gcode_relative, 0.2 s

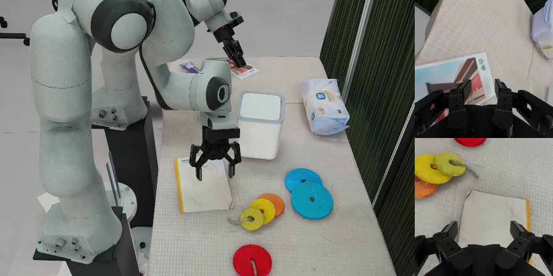R 321 -85 53, 1 -50 -86, -95 -27 14, 85. L 404 519 33, 51 -43 -74, 28 -73 62, 40. Camera 338 -904 1002, -3 72 -70, 100 4 -1

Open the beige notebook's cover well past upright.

T1 G91 G1 X0.9 Y7.1 Z-2.4 A-2.1 B0.1 C0.3 S84.8
T2 G91 G1 X-0.6 Y10.6 Z0.3 A0.0 B0.0 C0.0 S39.9
